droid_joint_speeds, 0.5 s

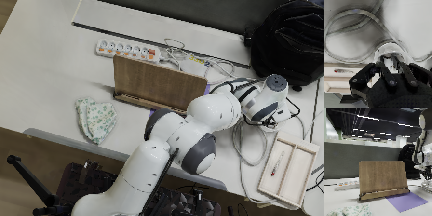R joints -18 57 -24 -83 11 142 59, 571 -483 62, -4 -25 -97, 99 -15 0, 33. Camera 119 -118 1322, 29 8 -96, 26 -97 0

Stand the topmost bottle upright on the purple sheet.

[-0.01, 0.00, 0.01, 0.00, 0.00, 0.00, -0.02, 1.00]
